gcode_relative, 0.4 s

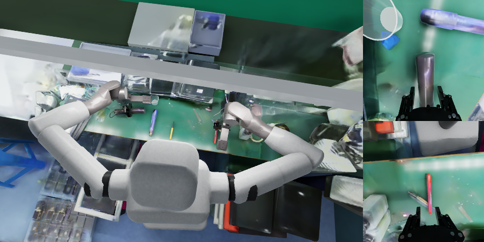R 301 -243 83, 1 0 -100, 21 98 0, 32. L 416 274 29, 0 0 -100, -100 -8 0, 50. Camera -1 -39 1139, 31 1 -95, 3 -100 0

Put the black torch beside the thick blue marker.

T1 G91 G1 X0.0 Y0.0 Z0.0 A0.0 B0.0 C0.0 S30.9
T2 G91 G1 X-0.1 Y0.4 Z-5.5 A0.1 B0.2 C0.1 S0.0
